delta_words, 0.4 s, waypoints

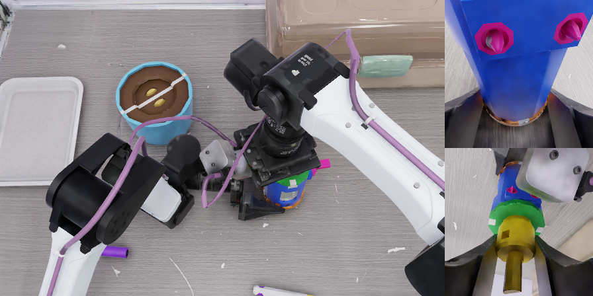R 82 692 304, -10 100 -2, -38 -2 93, 42. L 75 835 306, 100 3 -9, -9 0 -100, 76. Camera 856, -3 90 42, 100 4 0

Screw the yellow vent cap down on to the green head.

R down 5 away 3 tipnear 1 cw 32 close 12 L left 1 away 3 ccw 1 close 11
